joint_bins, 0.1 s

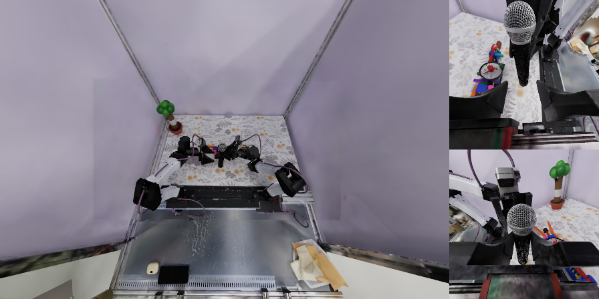R joints 36 82 31 64 -40 24, 232 17 237, 21 96 17, 95 -16 -26, 38. L joints -18 66 39 1 66 10, 218 78 201, 7 -98 -18, -97 -11 23, 68. Camera -175 -4 972, 50 0 -87, 1 -100 0

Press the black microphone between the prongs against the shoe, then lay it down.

129 129 128 130 129 128 0 128 128 128 128 128 128 200
